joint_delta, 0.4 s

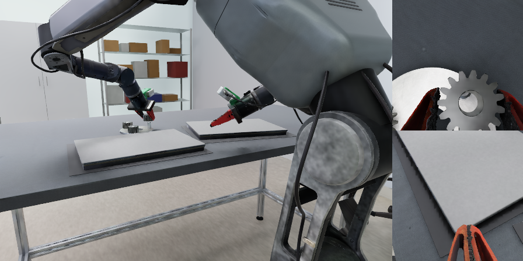R joints -33 143 -31 -112 -62 38, 153 10 88, 44 75 -49, 86 -51 0, 0. L joints -17 145 -83 35 40 -19, 524 104 56, 39 -51 -77, -79 -61 0, 42. Camera -509 451 254, 85 -48 -23, -49 -87 0

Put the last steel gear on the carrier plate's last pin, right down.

L498510491506504493486
